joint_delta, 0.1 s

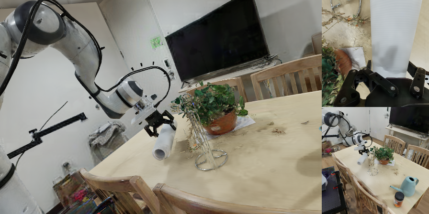R joints 16 35 8 -114 -43 149 15, 575 225 84, 21 -22 -95, -66 69 -31, 82. Camera 167 -559 422, 47 86 -22, 76 -52 -40

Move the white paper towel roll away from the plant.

R496483505485509494485460
